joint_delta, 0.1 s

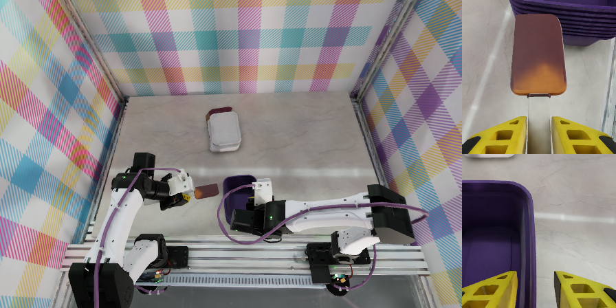R joints 82 85 56 -49 45 73, 157 -45 129, 72 3 -69, 7 -100 2, 28. L joints -2 55 43 -63 36 71, 174 201 145, 18 -60 -78, -97 -22 -5, 16. Camera -159 26 947, 52 2 -85, -1 -100 -4

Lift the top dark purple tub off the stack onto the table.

R491494490531490484494 L500500500500500502484
